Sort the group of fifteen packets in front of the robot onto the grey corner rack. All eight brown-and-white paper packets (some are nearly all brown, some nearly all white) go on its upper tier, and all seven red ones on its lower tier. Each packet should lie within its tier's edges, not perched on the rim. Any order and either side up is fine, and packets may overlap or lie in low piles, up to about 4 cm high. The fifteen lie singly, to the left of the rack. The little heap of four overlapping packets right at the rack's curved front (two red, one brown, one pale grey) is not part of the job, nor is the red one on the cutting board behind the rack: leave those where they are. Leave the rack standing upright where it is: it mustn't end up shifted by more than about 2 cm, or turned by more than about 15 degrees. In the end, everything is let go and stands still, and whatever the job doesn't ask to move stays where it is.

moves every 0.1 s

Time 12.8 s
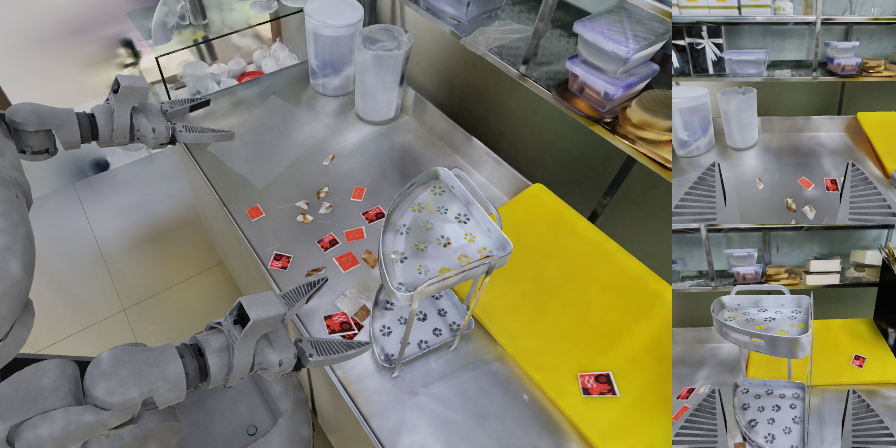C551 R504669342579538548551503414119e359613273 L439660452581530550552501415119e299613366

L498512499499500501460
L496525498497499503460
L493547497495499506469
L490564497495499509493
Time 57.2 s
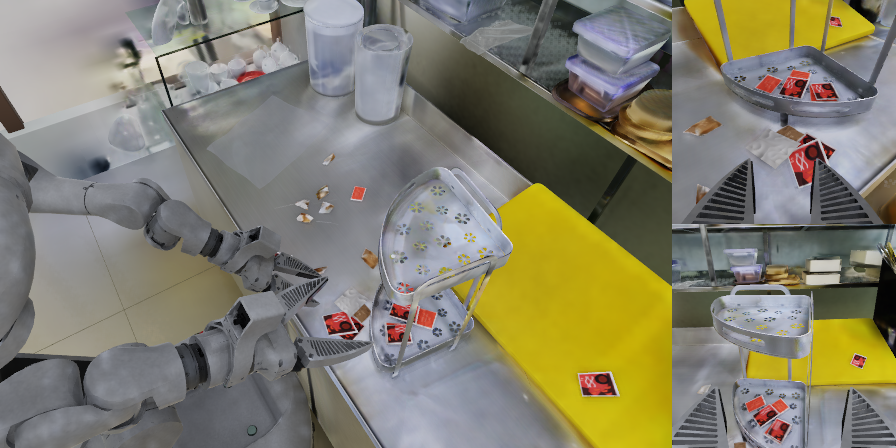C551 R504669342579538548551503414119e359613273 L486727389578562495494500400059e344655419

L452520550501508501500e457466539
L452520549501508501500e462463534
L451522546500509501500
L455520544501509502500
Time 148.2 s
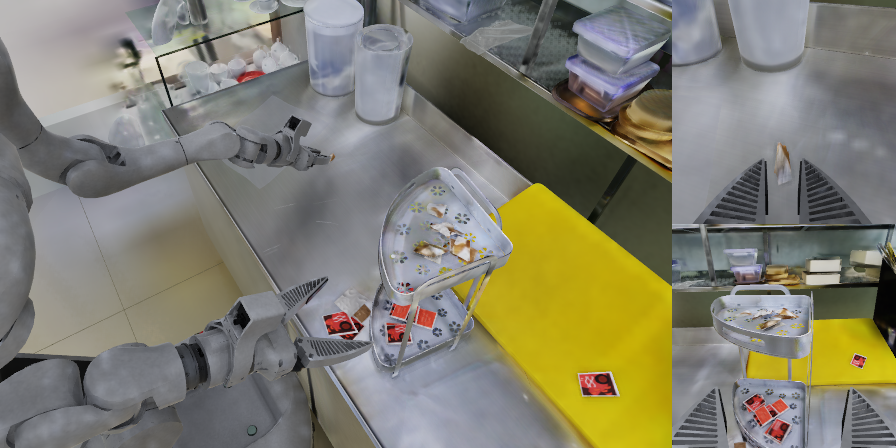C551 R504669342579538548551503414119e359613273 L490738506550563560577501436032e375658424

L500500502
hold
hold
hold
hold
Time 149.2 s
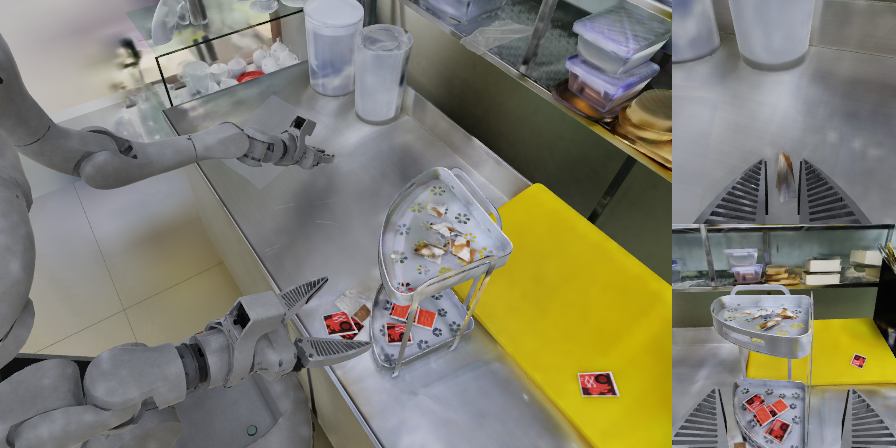C551 R504669342579538548551503414119e359613273 L494742511550563560577500436032e381656428

L504504502
L502502500
L501502499
L501502499
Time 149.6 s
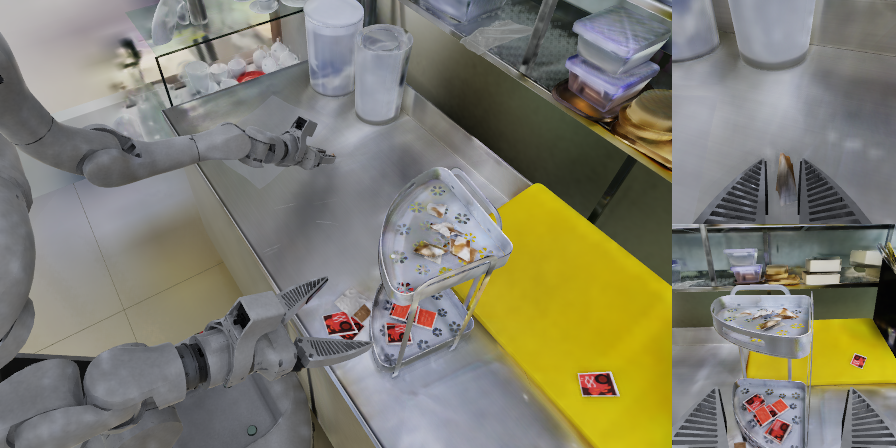C551 R504669342579538548551503414119e359613273 L494743512550563560577500436032e382655429

L501501499
L502501499
L502501498500500501493
L501501498500500501493
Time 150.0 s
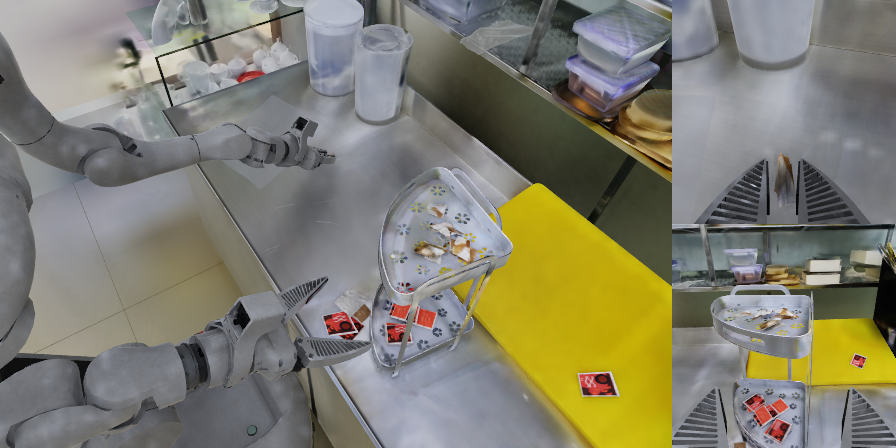C551 R504669342579538548551503414119e359613273 L495743512550563560577500436027e382655429

L500501498500500501491
L499502499501500501495
L499502499501500501485
L500501500500500500488
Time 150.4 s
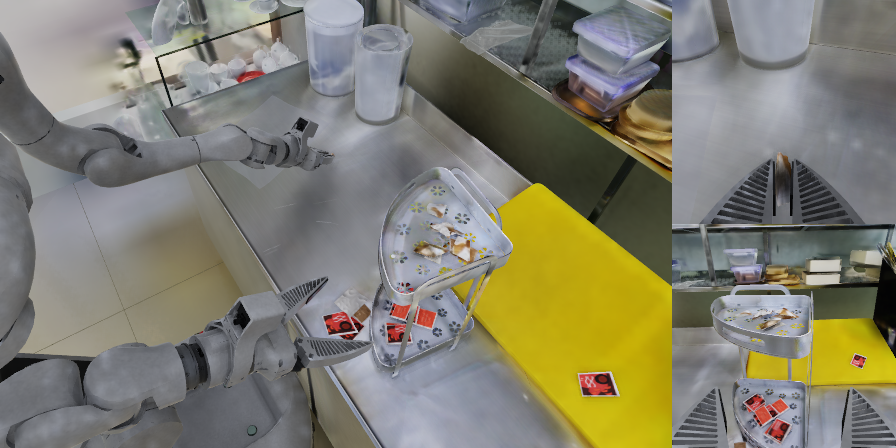C551 R504669342579538548551503414119e359613273 L495744512549563561577501437015e383655429

L500500499500501500492
L500500499500501500494
L500501499500500500495
L500502499500500500495
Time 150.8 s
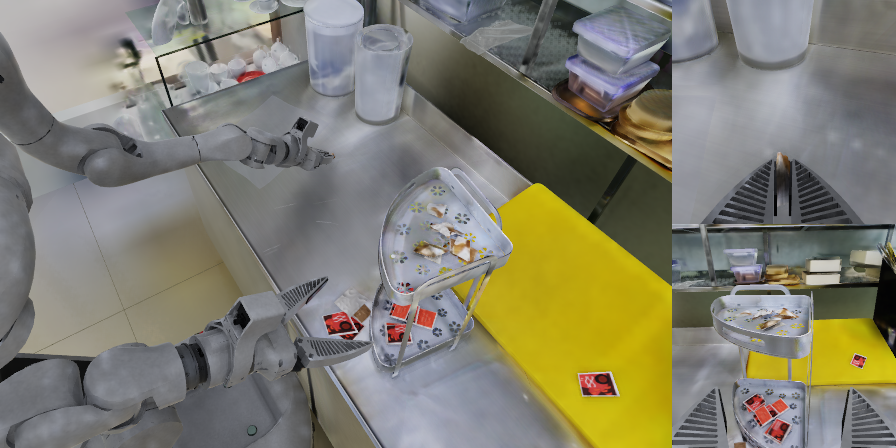C551 R504669342579538548551503414119e359613273 L495744512549562560577501436013e382655429

L500501499
hold
L499491498
L498483497
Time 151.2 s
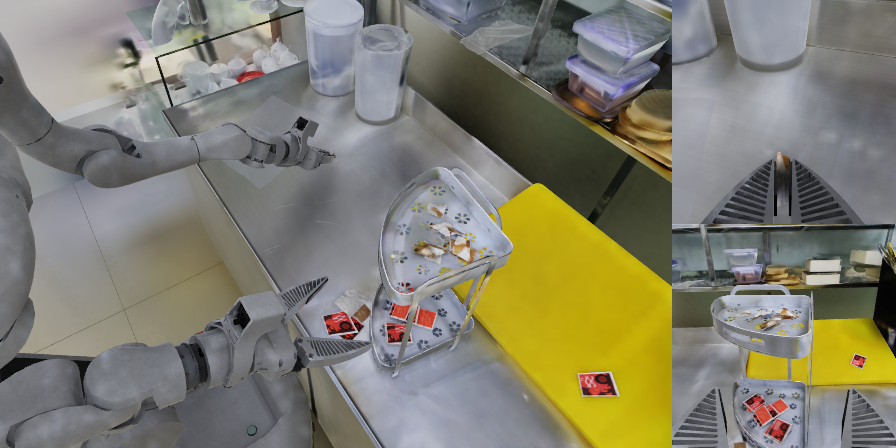C551 R504669342579538548551503414119e359613273 L495741511550562560577501436013e381656428

L495476498
L493473498
L494483499
L496496501
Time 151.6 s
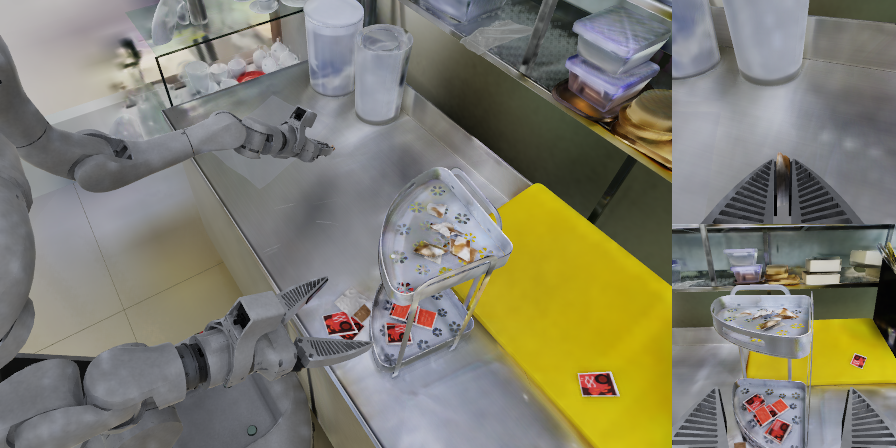C551 R504669342579538548551503414119e359613273 L494733509550562560576501436013e378657427

L496501503
L497500503
L497500503
L497500503
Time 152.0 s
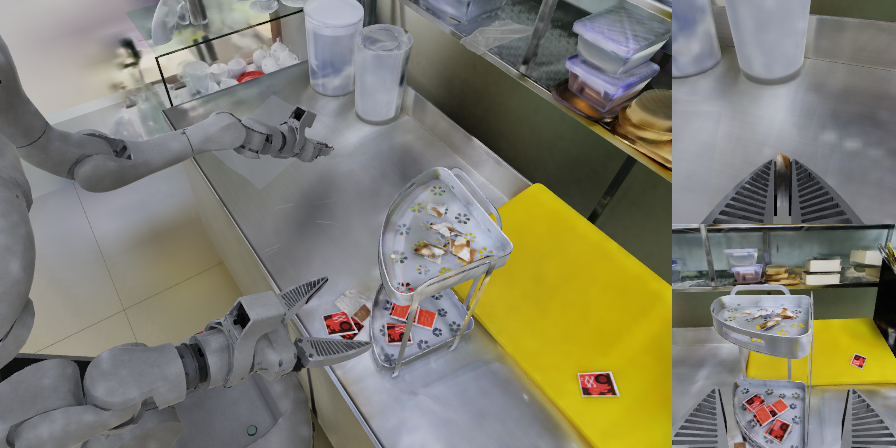C551 R504669342579538548551503414119e359613273 L494734510550562560577501436013e378657427

L498500502
hold
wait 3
L502492492500504499507
L505484483501507499500
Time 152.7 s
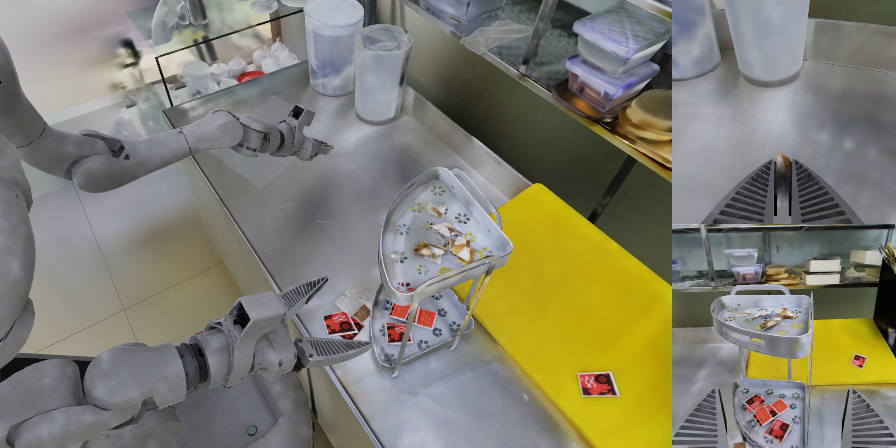C551 R504669342579538548551503414119e359613273 L494731509552562559575500434014e375657427

L509472467502514498500
L513462452502520497500
L511457448503522497500
L511457447503522497500
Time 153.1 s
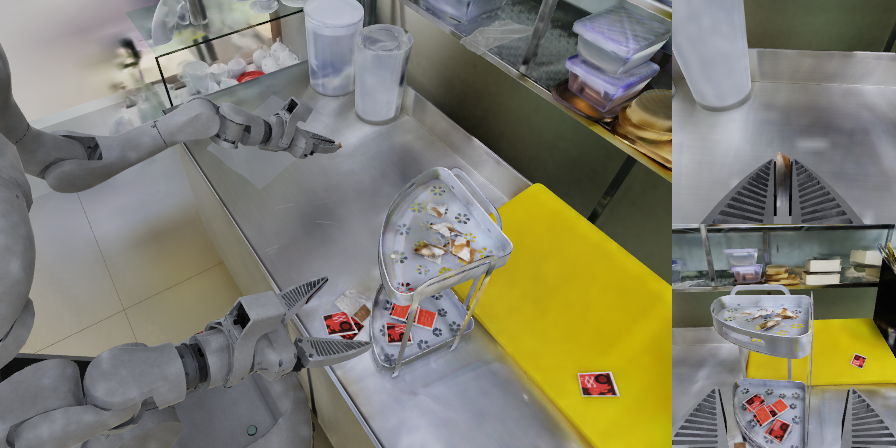C551 R504669342579538548551503414119e359613273 L499715491569557545555500417014e363656429

L511457447503522497500
L511456446503523497500
L512455446502523497500
L512455447502522496500
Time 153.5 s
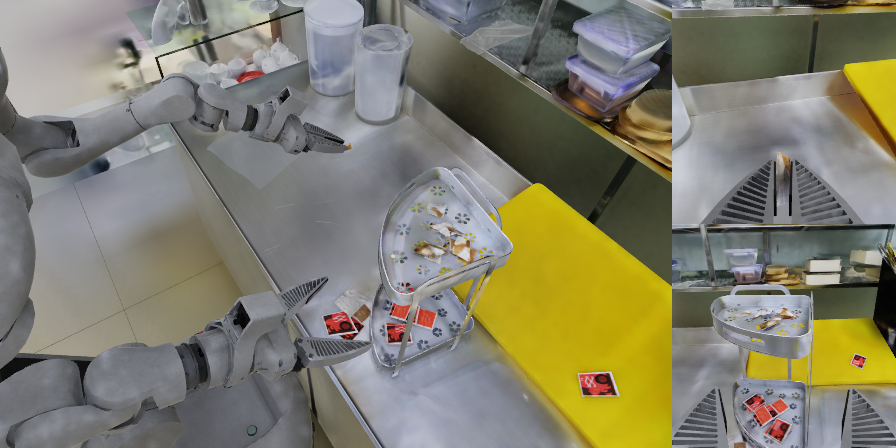C551 R504669342579538548551503414119e359613273 L504696470583552523527500404014e354651436

L512455448502522496500
L511455448501523496500
L513453450501523495500
L513451452501522495500e508483522
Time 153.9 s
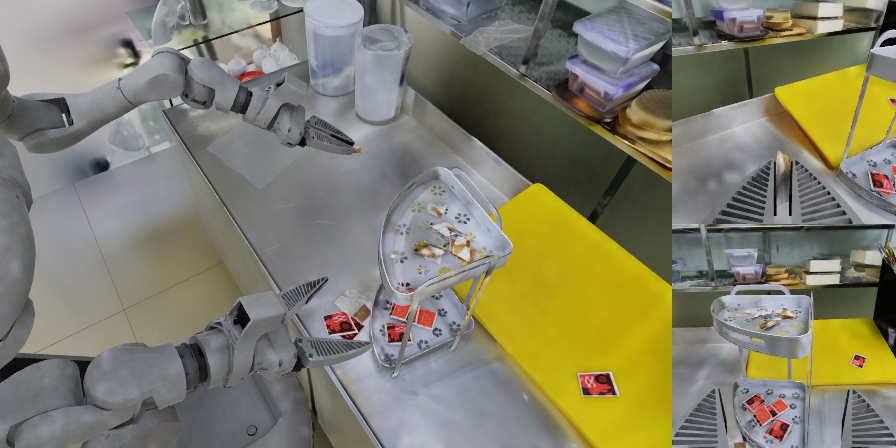C551 R504669342579538548551503414119e359613273 L509678449589546495495500400014e353644445

L514449451501522495500e515484522
L514450450500522495500
L515451451500522495500
L516450452500521495500
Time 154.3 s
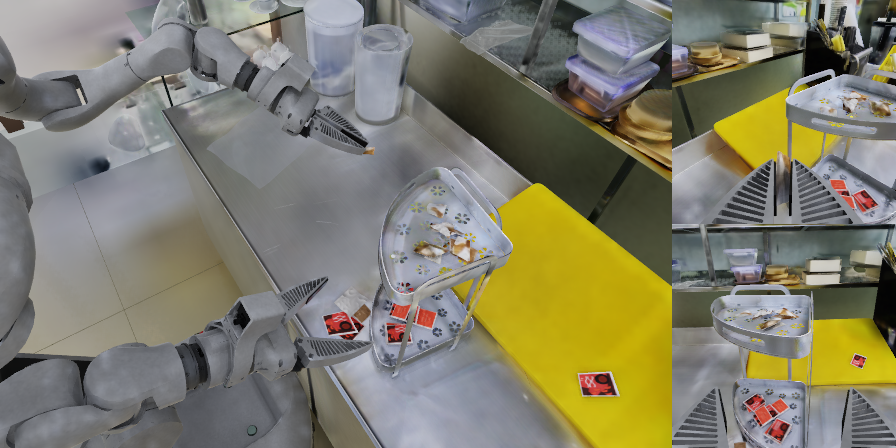C551 R504669342579538548551503414119e359613273 L514659428585541467464500407014e362637454

L524455453500519496500
L532461453500517497500
L545474456501511499500
L554485460502505501500
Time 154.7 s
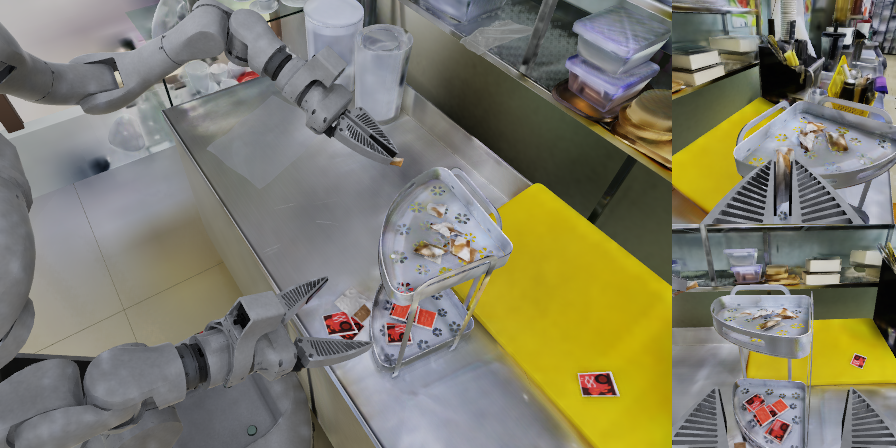C551 R504669342579538548551503414119e359613273 L528650409577540450446500416014e382631458

L554495465503502502500
L551500469503501503500
L536514478505500506500
L524524486506500508500
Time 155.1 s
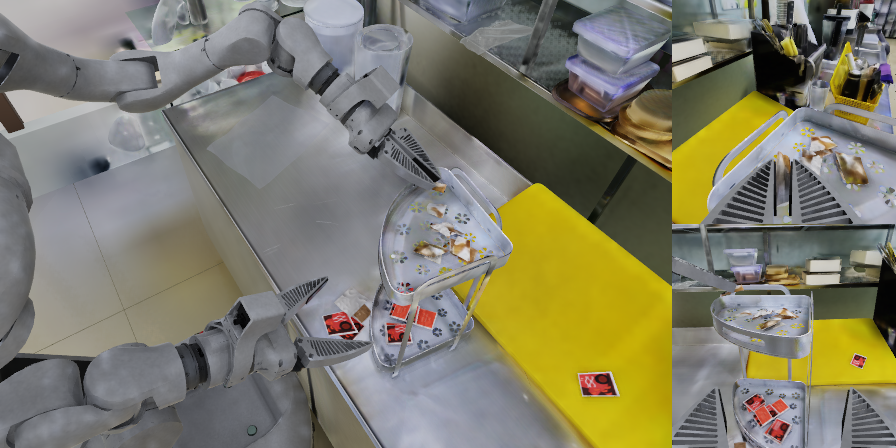C551 R504669342579538548551503414119e359613273 L544655398573549452445500416014e403627454

L514526493505500507500
L509522497505500506500
L504512499503500503514
L502502500501500500511
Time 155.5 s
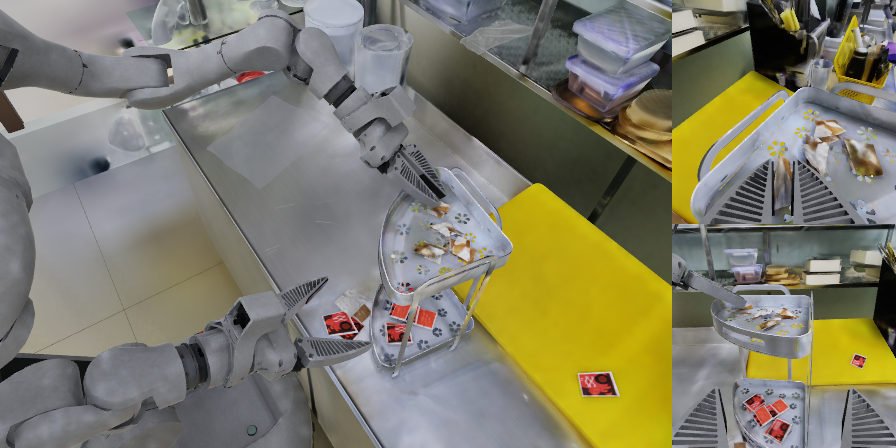C551 R504669342579538548551503414119e359613273 L547662396569556454445500416021e410624452

L501500501501500500506
hold
hold
hold
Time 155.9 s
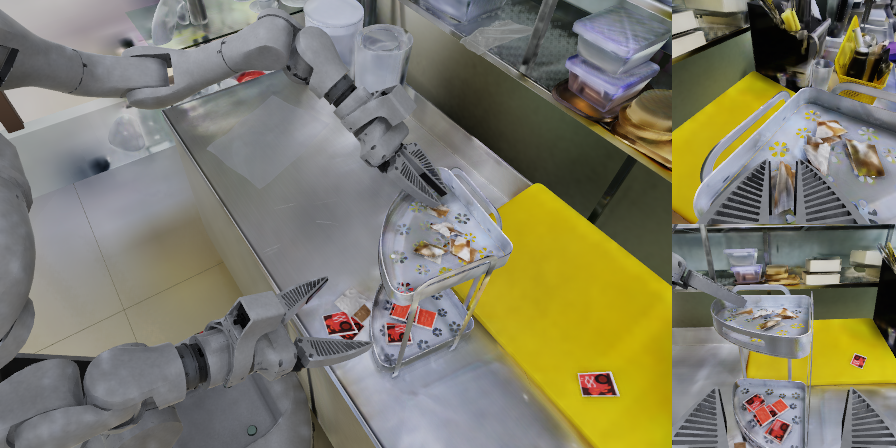C551 R504669342579538548551503414119e359613273 L547662396570556455445500416024e410624452

hold
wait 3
L498488501498500497500
L496476502496500494500
L488469507494500491500
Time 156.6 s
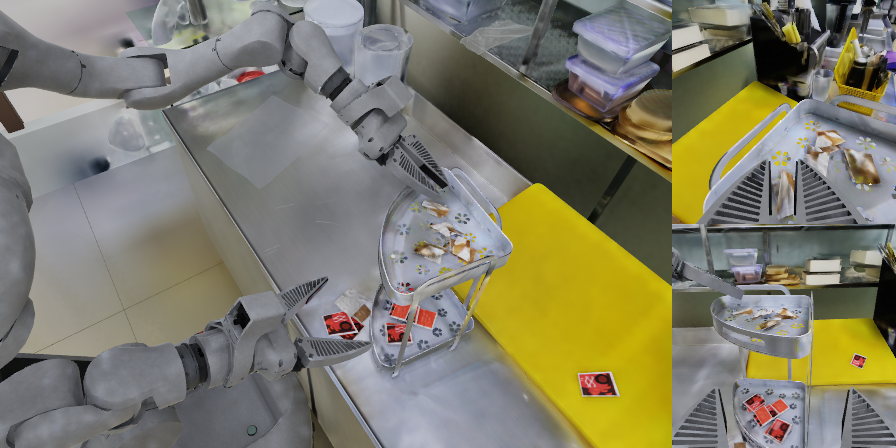C551 R504669342579538548551503414119e359613273 L546656398573550453445501416024e406625454

L480469510493500491500
L464480520495501493500
L451490528496501495500
L447497533497500497540
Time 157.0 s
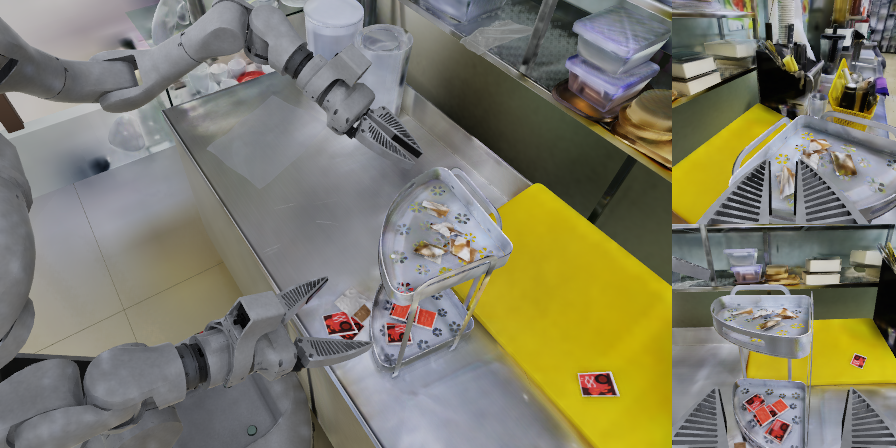C551 R504669342579538548551503414119e359613273 L532646407577539450445501416033e388630458

L447500531498500497540
L460501521499500498527
L472504512499501499509
L485501504
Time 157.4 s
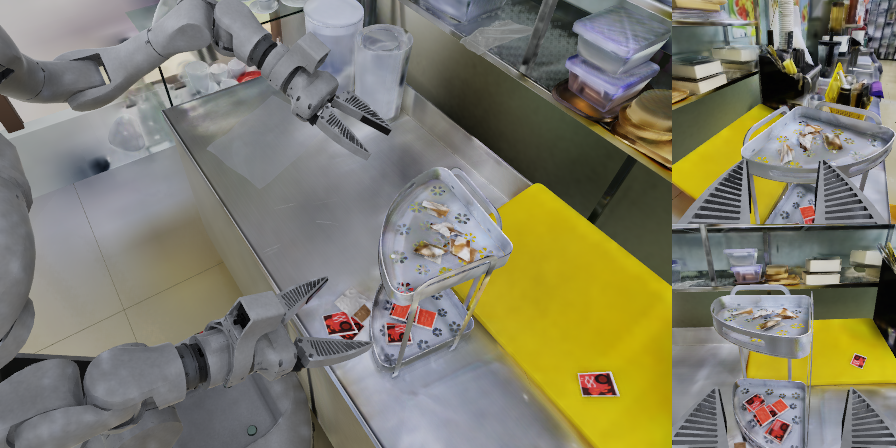C551 R504669342579538548551503414119e359613273 L518646416578536449445501416068e371630460

L494501501
L498499499
L499497499
L499497499
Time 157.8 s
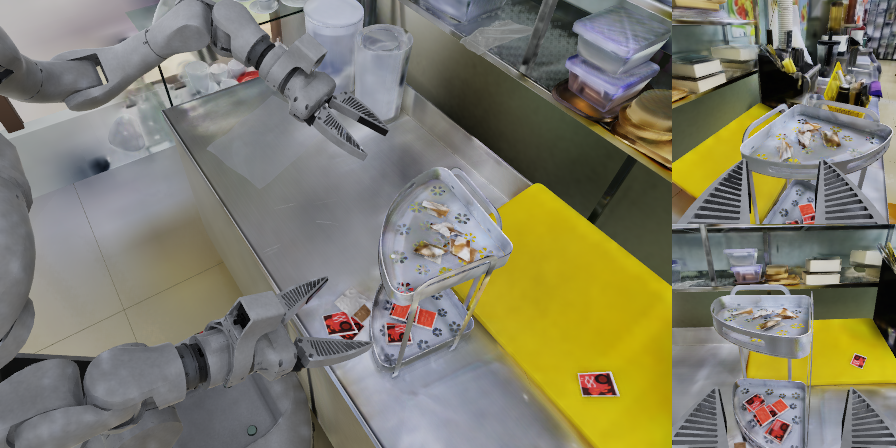C551 R504669342579538548551503414119e359613273 L518646416578536449445501416068e370630460

L499498500
hold
hold
hold
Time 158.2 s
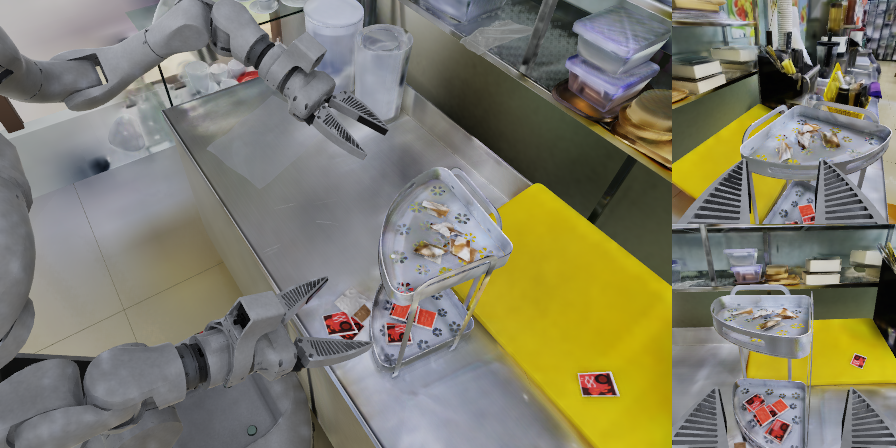C551 R504669342579538548551503414119e359613273 L517646416578536449445501416068e370630460

hold
hold
hold
hold
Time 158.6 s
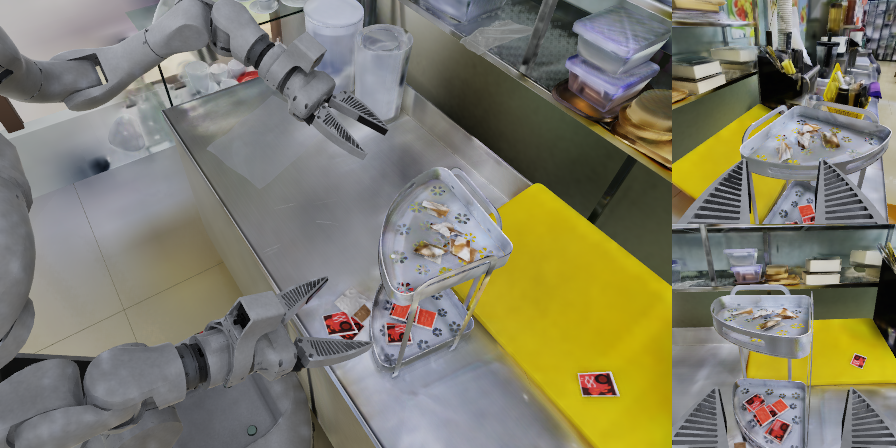C551 R504669342579538548551503414119e359613273 L517646416578535449445501417068e370630460

hold
hold
hold
hold
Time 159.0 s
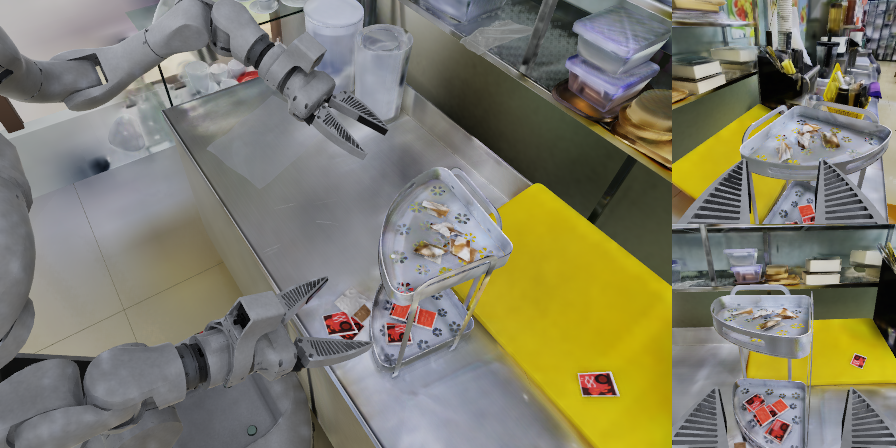C551 R504669342579538548551503414119e359613273 L517646416578535449445501417068e370630460

hold
hold
hold
hold
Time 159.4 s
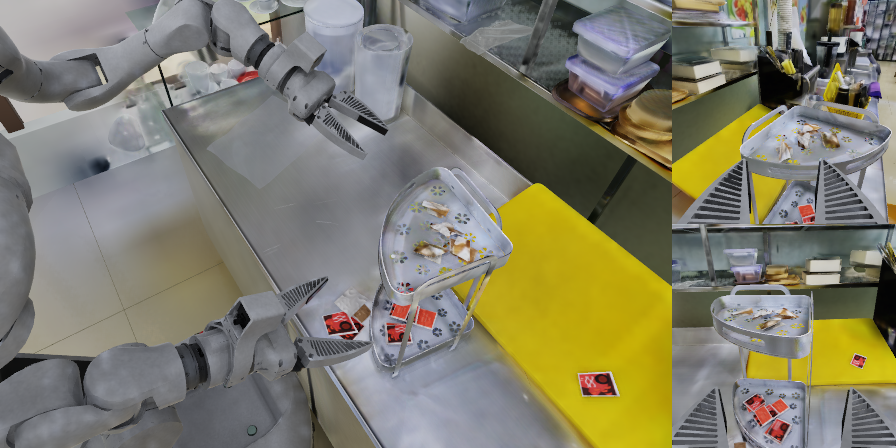C551 R504669342579538548551503414119e359613273 L517646416578535449445501417068e370630460

done
